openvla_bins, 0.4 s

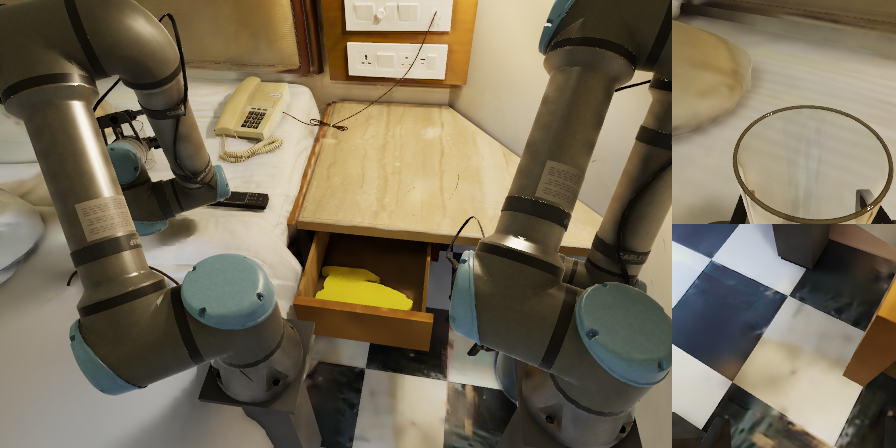R 269 248 1031, -38 78 50, -34 -62 71, 88. L -500 -200 1189, -27 -30 92, 94 -31 18, 62. Camera 1023, -8 -66 -74

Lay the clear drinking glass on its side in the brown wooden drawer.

128 128 128 128 128 128 255 126 115 114 128 128 128 62
